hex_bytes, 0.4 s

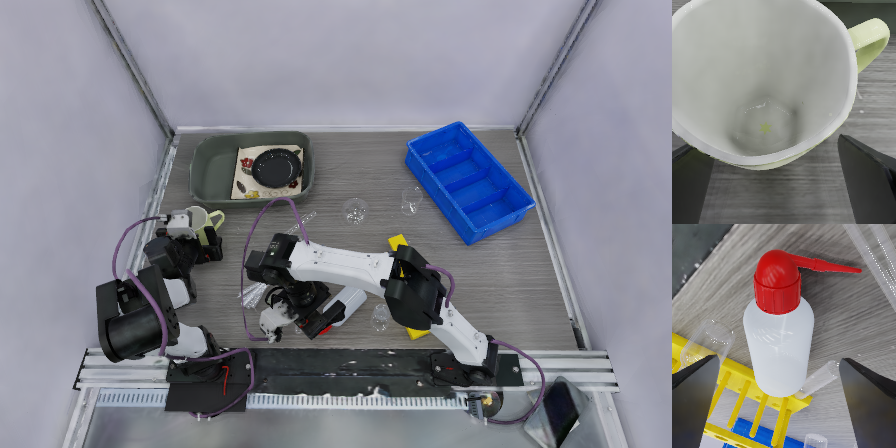R -45 869 294, 18 96 -20, -68 26 68, 86. L -383 903 497, 2 36 93, 100 -5 0, 86. Camera 951, -2 86 51, 100 2 0

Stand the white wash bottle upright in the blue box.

7E67FE81F80578980C0007AB80D79B7ED7C37FC000
